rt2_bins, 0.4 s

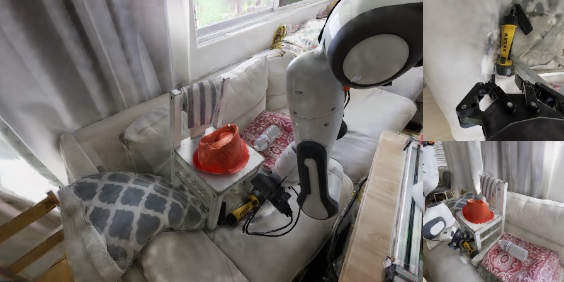R 417 58 157, 24 -7 -97, 95 -18 25, 54. Camera 272 534 900, 48 -54 -69, -78 -62 -6

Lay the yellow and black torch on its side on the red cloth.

0 136 137 121 127 123 125 99
